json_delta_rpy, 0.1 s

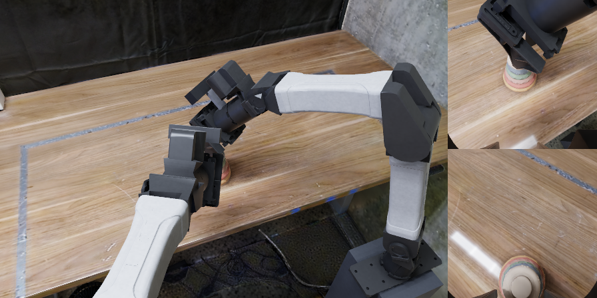R 378 23 116, 52 37 -77, 59 -81 0, 58. L 242 111 139, 65 -37 -67, -50 -87 0, 46. Camera -200 230 746, 65 -25 -72, -37 -93 0

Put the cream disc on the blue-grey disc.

{"right": {"position": {"x": -9.9, "y": -7.5, "z": 12.9}, "rotation": {"roll": 0.1, "pitch": -0.1, "yaw": 0.0}}}
